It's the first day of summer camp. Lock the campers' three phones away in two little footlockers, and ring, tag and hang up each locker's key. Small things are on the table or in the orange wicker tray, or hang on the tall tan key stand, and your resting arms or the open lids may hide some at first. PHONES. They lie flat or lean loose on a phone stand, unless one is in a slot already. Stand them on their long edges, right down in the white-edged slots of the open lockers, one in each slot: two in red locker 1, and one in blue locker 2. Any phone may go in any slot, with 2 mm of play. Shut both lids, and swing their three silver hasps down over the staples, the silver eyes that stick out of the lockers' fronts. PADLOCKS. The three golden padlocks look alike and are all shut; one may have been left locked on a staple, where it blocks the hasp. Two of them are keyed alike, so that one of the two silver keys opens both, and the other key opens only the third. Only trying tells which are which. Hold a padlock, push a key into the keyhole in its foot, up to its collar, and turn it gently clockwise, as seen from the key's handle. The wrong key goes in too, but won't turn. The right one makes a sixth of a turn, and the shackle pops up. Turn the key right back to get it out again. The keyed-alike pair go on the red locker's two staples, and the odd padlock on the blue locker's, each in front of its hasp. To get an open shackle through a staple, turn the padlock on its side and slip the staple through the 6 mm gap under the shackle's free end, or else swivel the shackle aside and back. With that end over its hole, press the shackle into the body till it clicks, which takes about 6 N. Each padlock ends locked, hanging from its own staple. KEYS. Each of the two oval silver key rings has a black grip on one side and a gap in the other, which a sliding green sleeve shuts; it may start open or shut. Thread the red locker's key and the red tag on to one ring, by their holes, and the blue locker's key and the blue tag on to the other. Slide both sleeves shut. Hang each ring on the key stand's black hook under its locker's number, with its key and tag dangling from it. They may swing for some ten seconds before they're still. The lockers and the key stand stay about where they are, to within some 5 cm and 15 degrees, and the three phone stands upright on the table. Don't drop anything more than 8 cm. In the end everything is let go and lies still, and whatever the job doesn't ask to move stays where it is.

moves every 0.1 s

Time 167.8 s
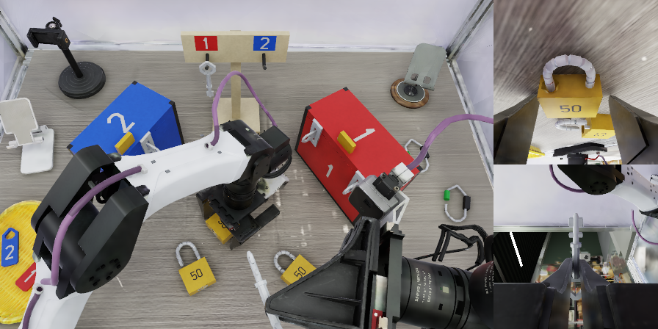C561 R506584263403501523501600500007 L490677312494600494566499425079

hold
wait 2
L501500501
L501500500500499500460
L501500501500499500460
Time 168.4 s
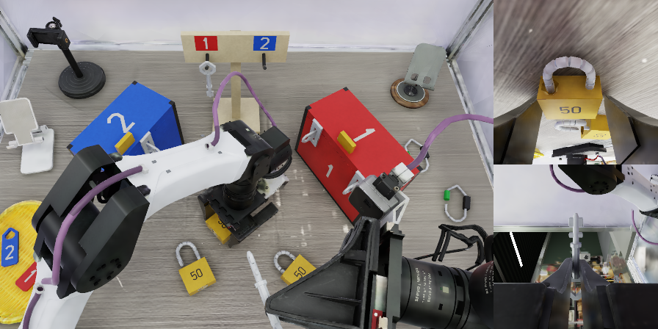C561 R506584263403501523501600500007 L490677312494600494567499425061

L501499501500500500460
L501499501500500500460
L501499501500500500460
L501499500500500500460
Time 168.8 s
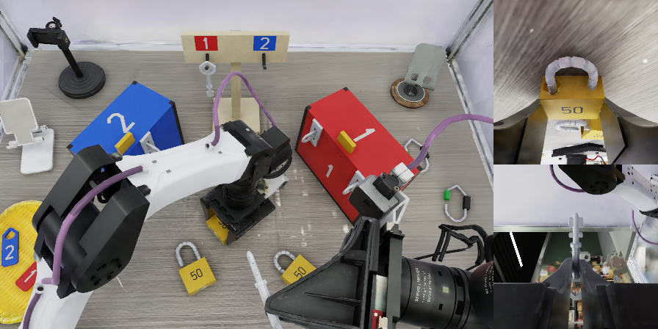C561 R506584263403501523501600500007 L490677312494600494567499426054

hold
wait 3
R497501506498499507494 L500494501
R493501512495498514494 L500489501
R489503516493497519494 L501477501500499499490
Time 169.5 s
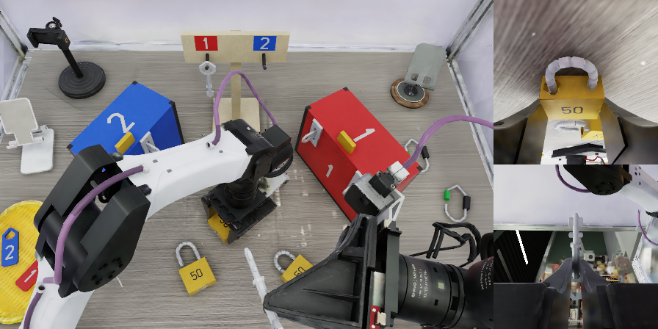C561 R505585265403496523495600498007 L491677313494600494567499426054

R487504517492497521494 L500466499500499498490
R488496514493495523493 L497456496499495495490
R491489512494495525494 L494450493498491492490
R495485511495496526494 L493442491498486487490
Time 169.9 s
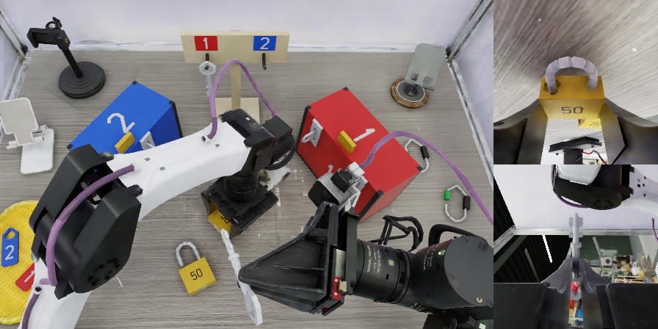C561 R499589271404483521480597488007 L491670313497600493570498428054

R497485510495497526494 L494436492498483482490
R499486509495497525494 L495436490498481480490
R502485509496498525494 L494442486496480480490
R506484506498499520494 L495448483494480480490
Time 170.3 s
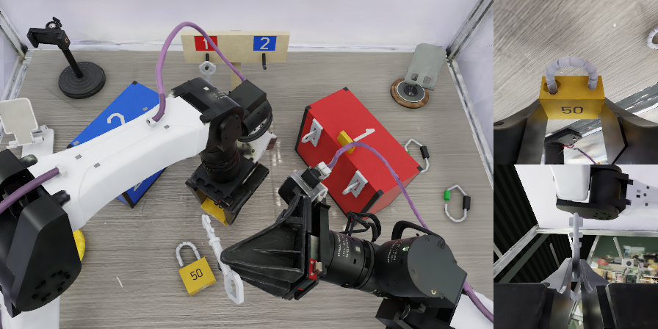C561 R495590275406471520467592481007 L490655314513599496579487440054

R509485503499500515494 L496450482493481480490
R512486500500501511493 L497450484494481479490
R510491500500502507494 L499448484495481478490
R507499502499502503494 L499447484495480477490
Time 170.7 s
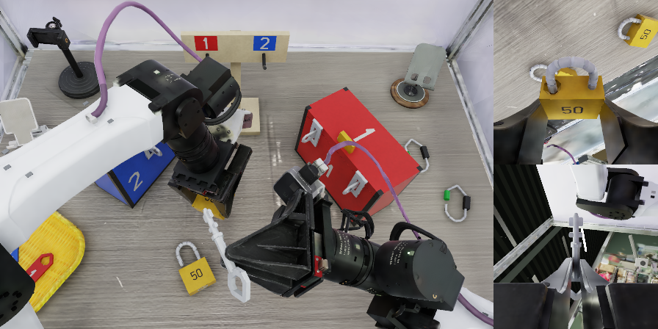C561 R496585275410460518457588481007 L488642311531595496587471460054

R504504504498503501494 L501446485496480477490
R503504504498503501494 L502447487496481476490
R503502503 L503447489497481476490
R502500502 L504448490497481475490
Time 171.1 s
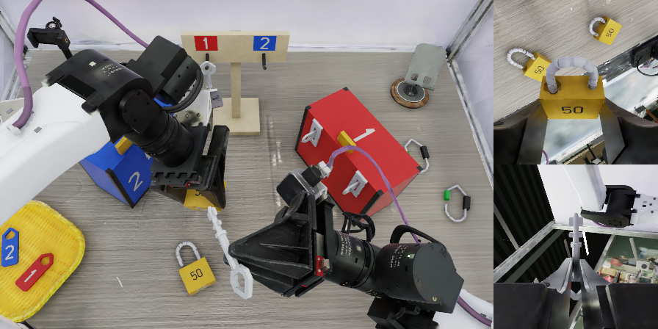C561 R497586276411459521456587480007 L486629308546589501587455479054

L504447491498481475490
L505446492499481474490
L505445492499482474490
L505445493499482474490
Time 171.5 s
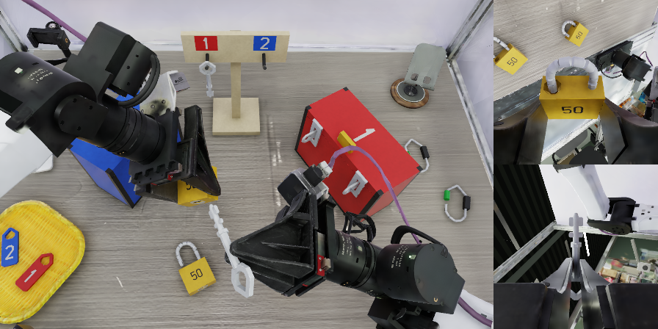C561 R497586276411459521455587481007 L485617306559580511580440498054

L505445494500482474490
L505445494500482474490
L505444495500482474490
L504442496501482474490
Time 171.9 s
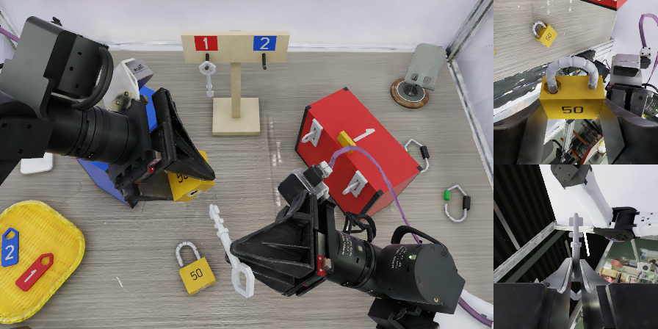C561 R497586276411459521455587481007 L485606304568570521569429513054

L504443497501482474490
L504456498502488479490
L506461495503490481490
L507465493503492484490
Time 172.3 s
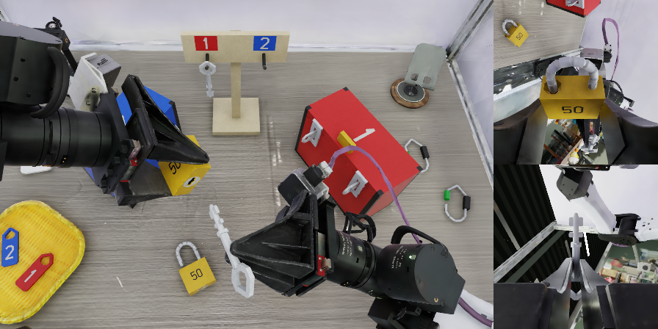C561 R497586276411459521455587481007 L484595302574559532553419527054

L507470493504493486490
L507473491506495488490
L508478491507498491490
L508482492507499493490
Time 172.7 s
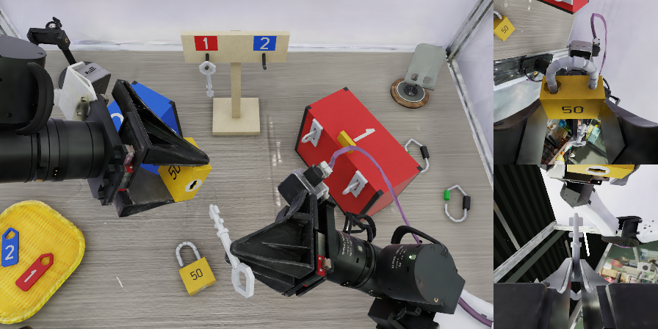C561 R497586276411459521455587481007 L486591299575556535547417531054

L508484493507499493490
L507484494508499494490
L505484494508499494490
L506483494509500494490
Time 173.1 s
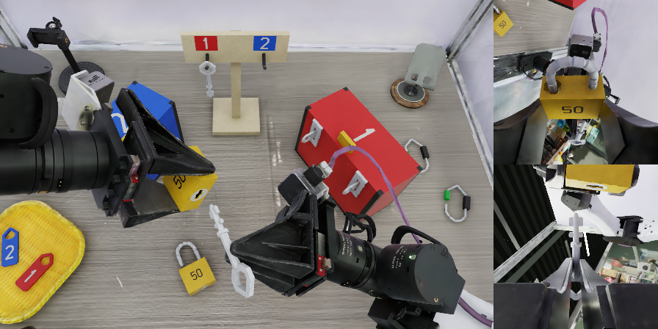C561 R497586276411459521455587481007 L487591296575556535546417532054

L505484495508500494490
L505485497508500494490
L503485500508500494490
L503485501508500494490
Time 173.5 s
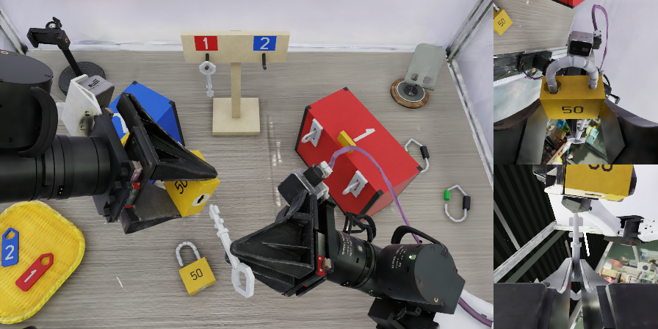C561 R497586276411459521455587481007 L488591295575556536546417533054

L503485502508501494490
L503485501508501493490
L503485501508501493490
L503485501508501494490
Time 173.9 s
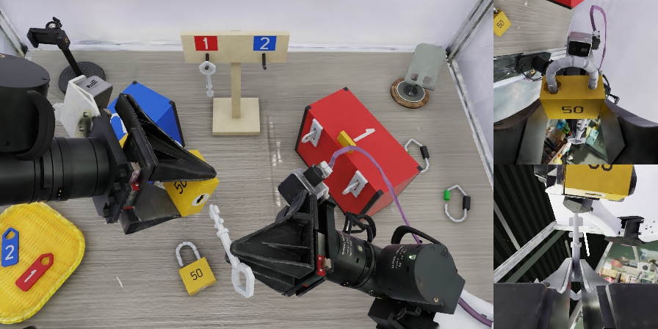C561 R497586276411459521455587481007 L488591295575555537545417532054

L503486501507501495490
L504489502505501496490
L503494502503501498490
L502498501
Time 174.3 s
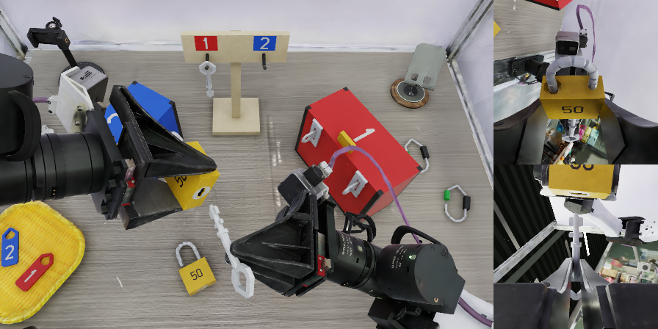C561 R497586276411459521455587481007 L488587295578549540541413526054

hold
L501502499
L501502499
L500502499
L500502500
L500502500
L500502500
L500502500
L500502500
L500502500
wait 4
L501501497499501500490
L503501495499502500490
L504501492499503500490
L505501491500504500490
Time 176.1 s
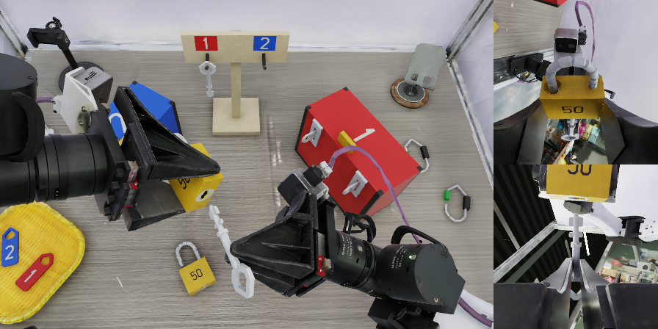C561 R497586276411459521455587481007 L489587295579548538541413525054

L504501493500503500490
L504501493500503500490
L504501492500503500490
L504501493
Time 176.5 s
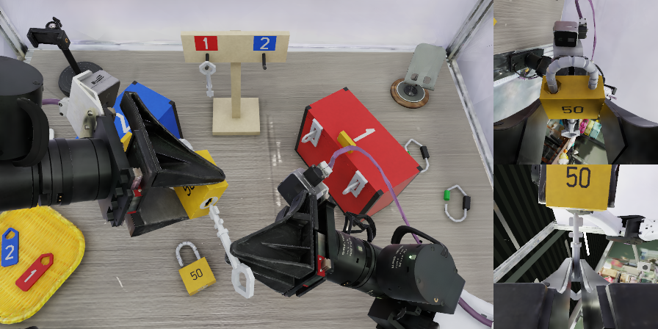C561 R497586276411459521455587481007 L491587292580548535542413524054

L504501493500503500490
L504501493500503500490
L503501494
L504501493500503500490
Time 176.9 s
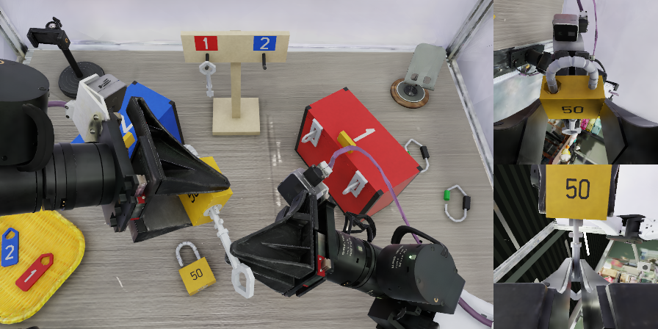C561 R497586276411459521455587481007 L492587290581548533543413523054

L504501492500503500490
L504501493
L504501493500503500490
L504501493500503500490
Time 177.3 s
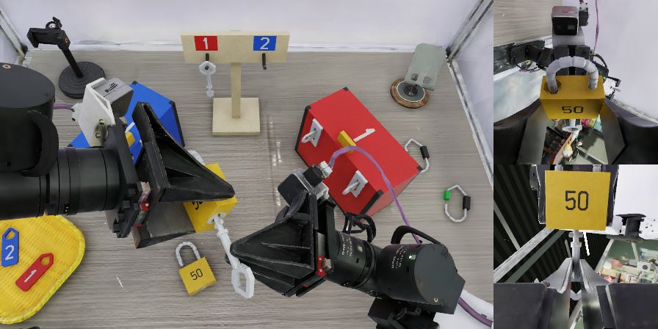C561 R497586276411459521455587481007 L493587288582548531543413522054

L503501494
L504501493500503500490
L504501492
L503501493500502500490
